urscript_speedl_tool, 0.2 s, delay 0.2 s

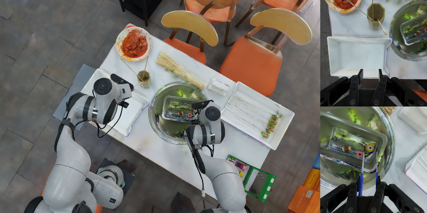R 240 1381 102, 3 100 -2, 98 -3 20, 46. L -220 1197 191, -1 100 0, 86 0 -52, 45. Camera 1475, 0 99 14, 100 0 0

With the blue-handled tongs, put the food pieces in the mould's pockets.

speedl(in_tool([-0.001, -0.001, 0.010, 0.01, -0.02, 0.00]), a=5) # right
rq_move(127) # right
speedl(in_tool([0.000, 0.000, 0.000, 0.00, 0.00, 0.00]), a=5) # left
rq_move(126) # left
